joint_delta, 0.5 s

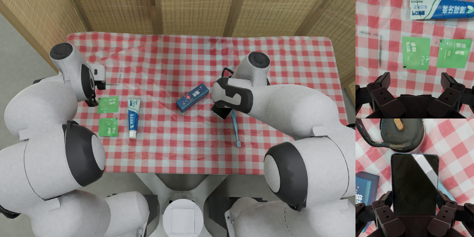R joints 14 9 -5 -141 11 150 -10, 475 -172 102, -1 9 -100, -59 -80 -7, 72. L joints 19 6 -1 -138 0 144 56, 473 400 133, 0 0 -100, -99 -12 0, 85. Camera 69 42 1092, 30 1 -95, 3 -100 0

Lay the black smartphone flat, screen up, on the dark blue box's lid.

R561545510563455487679460 L500500500500500500500499
